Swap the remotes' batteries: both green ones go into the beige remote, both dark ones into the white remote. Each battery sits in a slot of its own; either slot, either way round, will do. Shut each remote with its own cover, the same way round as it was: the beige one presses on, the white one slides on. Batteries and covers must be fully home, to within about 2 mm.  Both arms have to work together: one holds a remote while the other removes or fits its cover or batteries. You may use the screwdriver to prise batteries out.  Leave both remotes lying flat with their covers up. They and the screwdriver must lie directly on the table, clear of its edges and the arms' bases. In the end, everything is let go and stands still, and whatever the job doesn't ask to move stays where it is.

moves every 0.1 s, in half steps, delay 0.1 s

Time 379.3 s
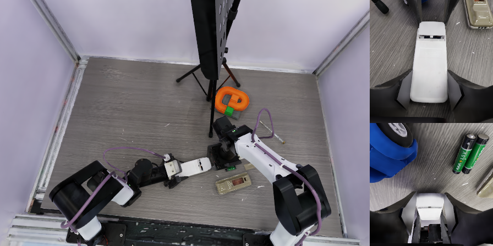C567 R528725302493600497529499404052 L502724296591529530532499405055

R500492510506504503500 L491518503497496508490
R500490512508504503500 L491518503497496508490
R500490512508504501500 L491518503497496508490
R500490512506502501500 L491518503497496508490
R498490512506502503500 L491518503497496508490
R498490512506502503500 L491518503497496508490
R502490513506502499500 L491518503497496508490
R508490514509502495500 L491518503497496508490
R514490515509502494500 L491518503499496508490
R520492516510502492500 L493518503499496508490
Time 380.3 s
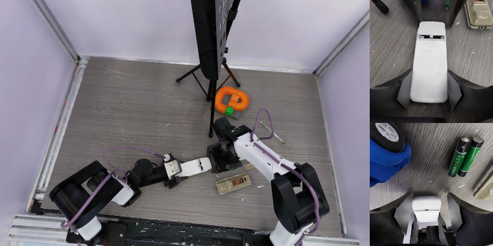C567 R529725301494600495529497404058 L502724296591529530532499405055

R521492518510502490500 L491518503497496508490
R525494519510502488500 L491518503497496508490
R525494519510502488500 L491518503497496508490
R521492518508502489500 L491518503497496508490
